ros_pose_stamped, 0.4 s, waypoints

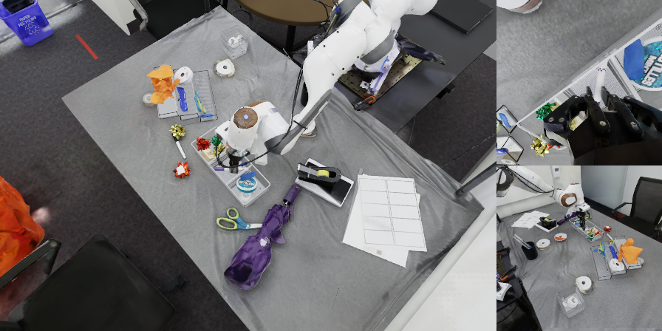R 782 -29 30, 8 -14 -99, 68 73 -5, 25. Camera 1107 418 1129, -30 -33 -89, -74 67 0
pose: {position: {x: 0.7824, y: -0.0290, z: 0.0304}, orientation: {x: 0.364, y: 0.928, z: -0.052, w: 0.064}}
gripper: {position: 0.0254}

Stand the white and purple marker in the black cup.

pose: {position: {x: 0.7931, y: -0.0274, z: 0.0187}, orientation: {x: 0.366, y: 0.927, z: -0.039, w: 0.072}}
gripper: {position: 0.0248}
